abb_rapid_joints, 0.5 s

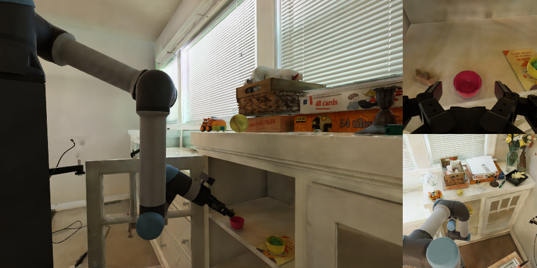R joints -218 26 66 -237 -79 -8, 603 -243 -305, 75 -35 -57, -42 -91 0, 78. Camera 23 -746 21, 67 74 -3, 74 -67 -2
MoveAbsJ [-218.2,25.8,66.4,-236.7,-79.1,-8.0], vmax, fine, tool0;
g_MoveTo 78.0;

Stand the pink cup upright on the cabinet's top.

MoveAbsJ [-218.1,26.2,65.9,-236.3,-79.2,-7.9], vmax, fine, tool0;
